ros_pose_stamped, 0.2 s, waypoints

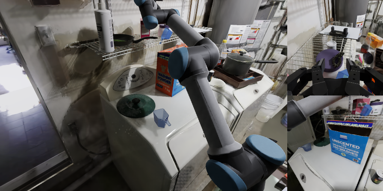R 835 -272 443, 24 -88 -41, -96 -26 0, 46. Camera 19 537 564, 65 -51 -57, -61 -79 1
pose: {position: {x: 0.8348, y: -0.2718, z: 0.4434}, orientation: {x: 0.668, y: -0.511, z: 0.431, w: 0.327}}
gripper: {position: 0.0457}

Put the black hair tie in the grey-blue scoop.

pose: {position: {x: 0.8344, y: -0.2724, z: 0.4433}, orientation: {x: 0.668, y: -0.510, z: 0.430, w: 0.329}}
gripper: {position: 0.0458}
